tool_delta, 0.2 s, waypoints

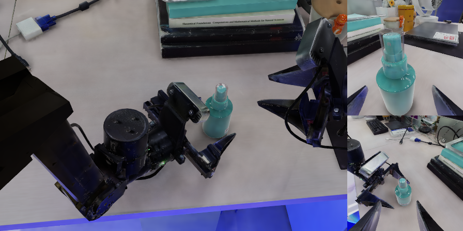R 144 465 348, -83 43 35, 40 3 91, 49. L 64 570 372, 78 19 59, 60 0 -80, 88. Camera 617, 0 83 55, 100 0 0

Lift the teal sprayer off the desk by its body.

R507502517498500501499 L498501513501499499472
